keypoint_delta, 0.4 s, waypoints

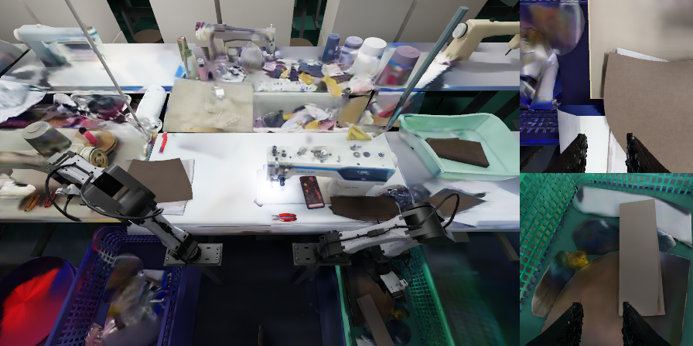R 505 987 93, 31 70 -64, -95 18 -27, 28. L -573 739 357, -18 98 0, 2 0 100, 27. Camera 860, 0 84 55, 100 0 0

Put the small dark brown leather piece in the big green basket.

R497442502500495493491495492 L525444489503501503503500494
